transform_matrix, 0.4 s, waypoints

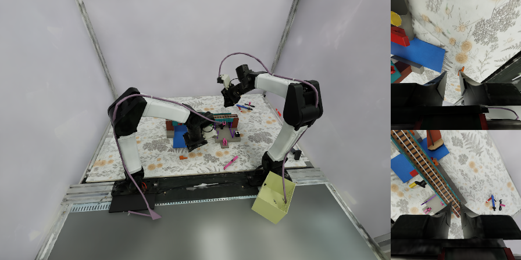R 372 -162 186, 50 51 -70, 80 -57 15, 20. L 180 54 60, 27 -9 -96, -93 -28 -24, 35. Camera -381 67 707, 73 -6 -69, -8 -100 0
right matrix: 0.326 0.804 0.497 0.372 0.643 -0.574 0.507 -0.162 0.692 0.154 -0.705 0.186; gripper: 0.020
left matrix: 0.250 -0.930 0.270 0.180 -0.956 -0.282 -0.087 0.054 0.157 -0.236 -0.959 0.060; gripper: 0.035

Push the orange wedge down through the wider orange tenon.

right matrix: 0.327 0.798 0.506 0.373 0.639 -0.582 0.503 -0.163 0.696 0.159 -0.701 0.188; gripper: 0.021
left matrix: 0.164 -0.986 0.022 0.154 -0.986 -0.163 0.032 0.067 -0.027 -0.027 -0.999 0.050
